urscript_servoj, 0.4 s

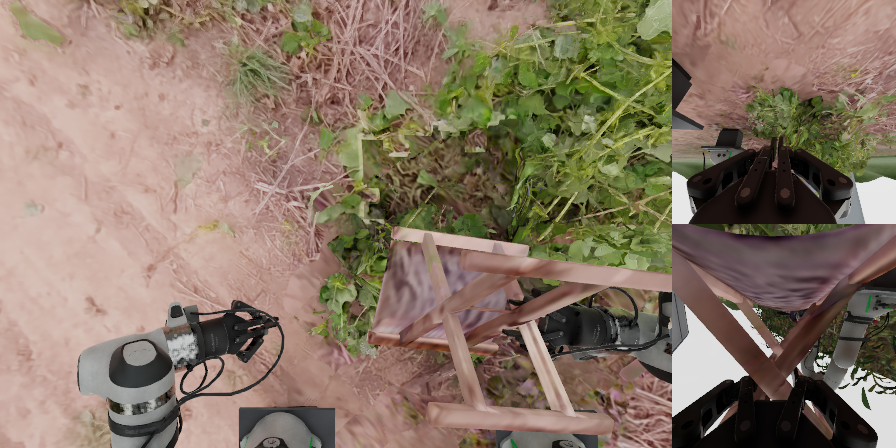R joints -19 21 -8 -153 75 75 0, 332 -159 341, 16 97 18, -98 17 -9, 53. L joints 25 5 9 -158 -54 118 -17, 295 307 214, 10 -78 -62, 99 12 1, 7. Camera 487 145 1055, 3 3 -100, -1 -100 -3
servoj([-0.3247, 0.3713, -0.1359, -2.6706, 1.3016, 1.3030, -0.0067]) # right
rq_move(103) # right
servoj([0.4323, 0.0813, 0.1588, -2.7620, -0.9350, 2.0635, -0.2935]) # left
rq_move(234) # left

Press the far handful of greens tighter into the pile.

servoj([-0.3389, 0.0894, -0.1742, -2.7840, 1.2648, 1.2934, 0.1838]) # right
rq_move(217) # right
servoj([0.3446, 0.2142, 0.0505, -2.7306, -1.1198, 2.1153, -0.2276]) # left
rq_move(233) # left
